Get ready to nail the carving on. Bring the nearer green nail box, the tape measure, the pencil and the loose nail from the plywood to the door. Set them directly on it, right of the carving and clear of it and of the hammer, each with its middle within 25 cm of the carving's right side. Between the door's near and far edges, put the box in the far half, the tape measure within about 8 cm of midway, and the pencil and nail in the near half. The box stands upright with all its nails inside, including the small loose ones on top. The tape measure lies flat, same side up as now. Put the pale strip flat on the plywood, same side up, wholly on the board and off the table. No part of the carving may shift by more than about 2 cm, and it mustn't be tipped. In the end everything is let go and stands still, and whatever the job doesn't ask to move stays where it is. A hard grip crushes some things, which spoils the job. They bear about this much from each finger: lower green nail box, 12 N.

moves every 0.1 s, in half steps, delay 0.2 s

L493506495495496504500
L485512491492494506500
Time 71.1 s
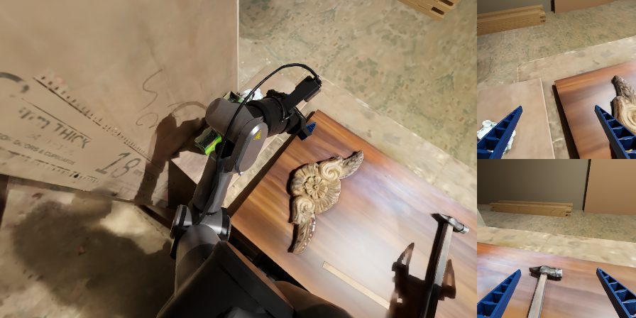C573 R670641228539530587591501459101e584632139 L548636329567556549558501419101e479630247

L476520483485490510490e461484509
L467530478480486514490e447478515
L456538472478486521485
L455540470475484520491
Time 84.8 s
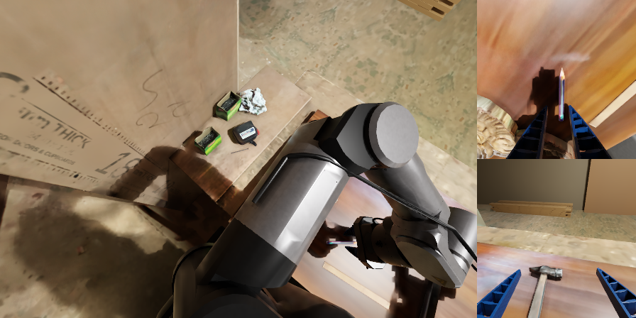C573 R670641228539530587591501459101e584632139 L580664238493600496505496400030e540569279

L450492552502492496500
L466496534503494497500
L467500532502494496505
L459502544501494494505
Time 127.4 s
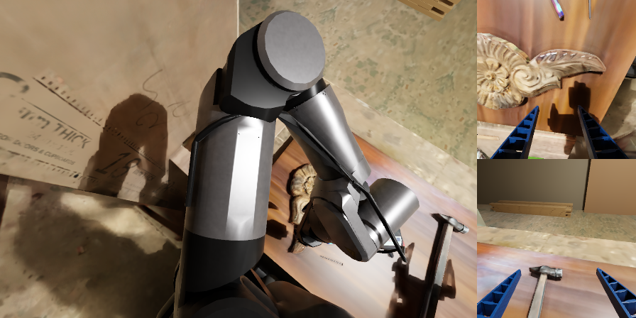C573 R670641228539530587591501459101e584632139 L543653252494600500453497412054e508554293

L453500541501504502506
L443500550501504502500
L465500529
L465502529501500502507
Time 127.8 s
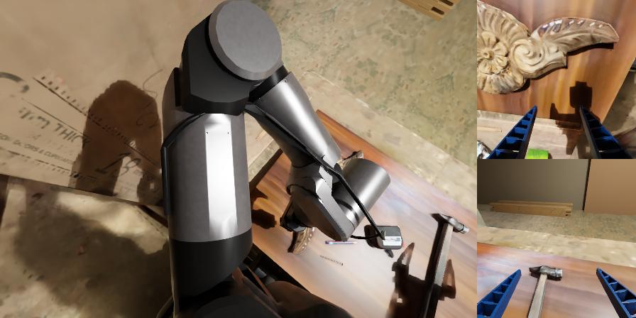C573 R670641228539530587591501459101e584632139 L534653260493600501450497413059e496552293

L455502540501504502507
L444500549501504502500
L465500529e443506490
L466500531500500500506e445508486
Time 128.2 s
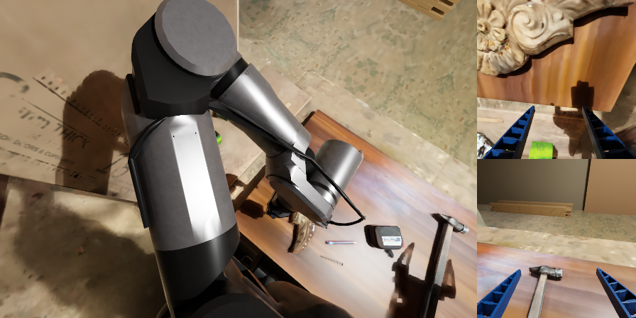C573 R670641228539530587591501459101e584632139 L526653268493600502448498415066e483551292

L455500540500504500506
L445502550503502500500
L466502531
L464500532501500502507
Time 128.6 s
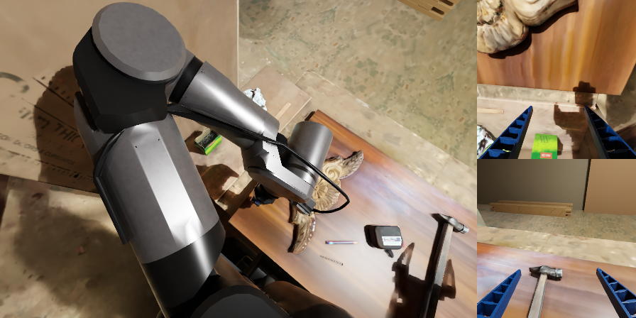C573 R670641228539530587591501459101e584632139 L518653276493600503445498417071e471550288

L455500543501504502507
L443502550501502502500
L465500529
L465500529501500502506
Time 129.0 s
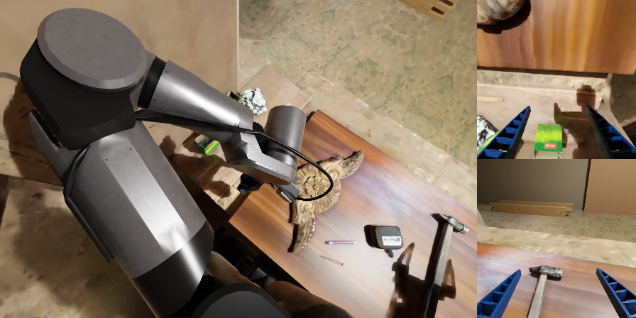C573 R670641228539530587591501459101e584632139 L509654284492600504442499418078e462549284

L456500541501504502506
L444502551501502502500
L465500529
L465500529500500500507
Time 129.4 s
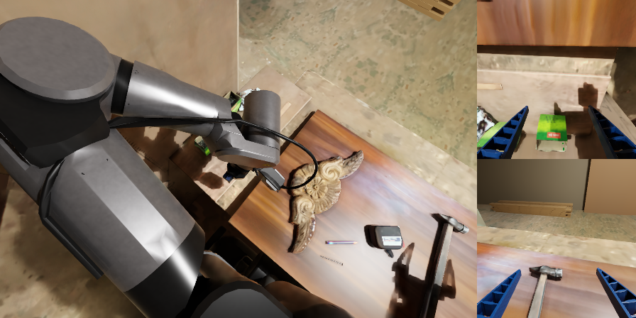C573 R670641228539530587591501459101e584632139 L501654292492600505440499420083e456547279

L455500540502506499507
L443502550503502500500
L465502529
L466500531501500502506
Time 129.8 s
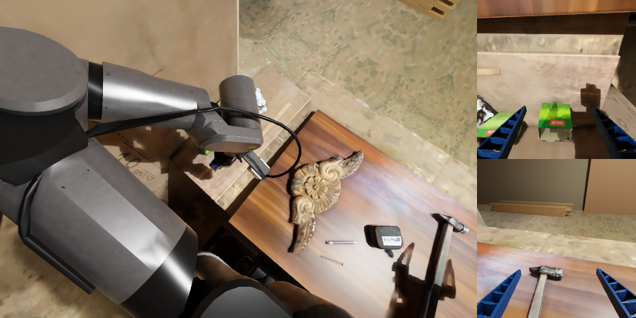C573 R670641228539530587591501459101e584632139 L493654299492600506437500422090e451546275

L458500537501504502506
L452500539
L463500531500502500500
L472500526500502500505
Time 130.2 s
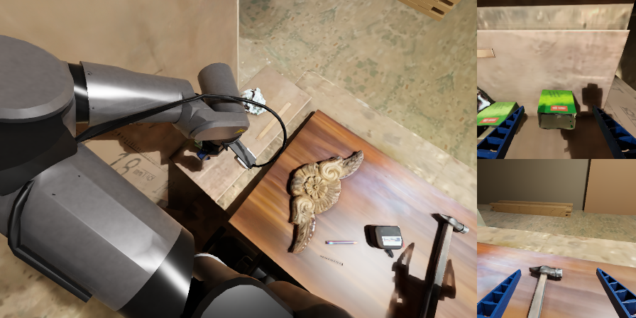C573 R670641228539530587591501459101e584632139 L485654307491599507436500424095e449545272

L475500520501500502505
L480500517
L485500513
L488500510
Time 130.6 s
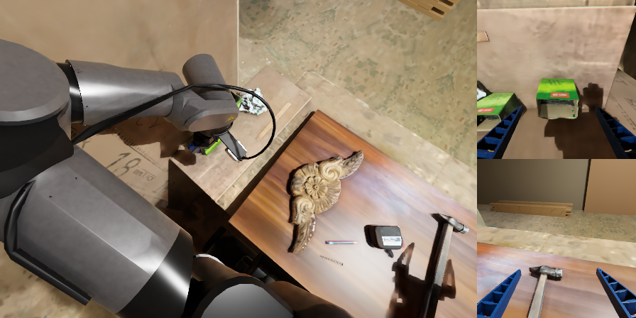C573 R670641228539530587591501459101e584632139 L479654312491599508434500425100e448545271

L488500507500502500500
L488500507
L489500506
L491500508
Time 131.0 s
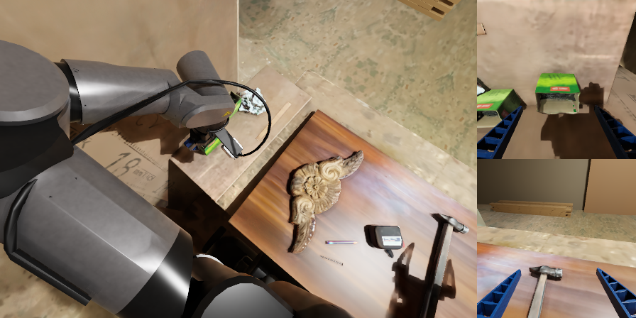C573 R670641228539530587591501459101e584632139 L477654314491599508433500425100e448545271

L492500506
L495498504
hold
hold
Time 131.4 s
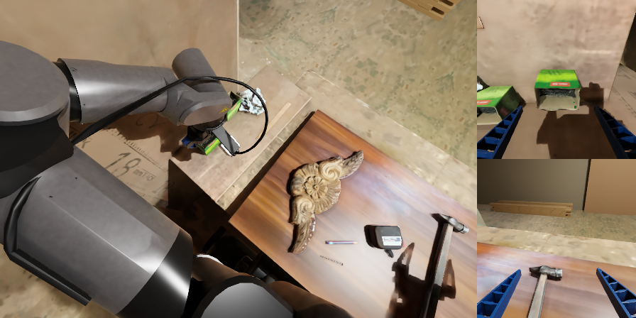C573 R670641228539530587591501459101e584632139 L475654315491599508433500425100e448545271

hold
L498514501
L500530503500498500500
L497544503
L497544503
